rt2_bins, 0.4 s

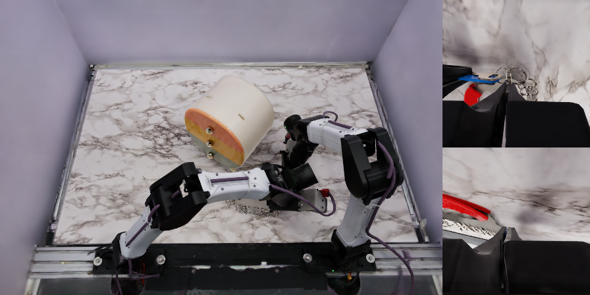R 218 -164 24, -24 28 -93, -16 -96 -25, 3. L 159 -146 31, 6 -39 -92, -98 13 -12, 4. Camera -164 38 965, 49 0 -87, -1 -100 0

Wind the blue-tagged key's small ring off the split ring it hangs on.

0 129 129 127 132 128 127 255 128 130 130 92 134 124 252
